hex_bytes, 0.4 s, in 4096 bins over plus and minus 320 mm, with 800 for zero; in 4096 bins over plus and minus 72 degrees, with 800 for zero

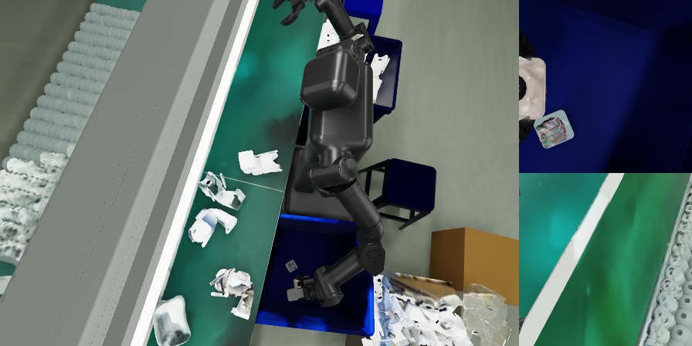R 74 988 1068, -77 58 -27, -34 -2 94, 94. L 198 1454 -135, -23 97 6, -12 -9 99, 44. Camera 1602, 0 96 30, 100 0 0

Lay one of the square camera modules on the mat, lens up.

800800800800800800000B52855477782876B35FFF
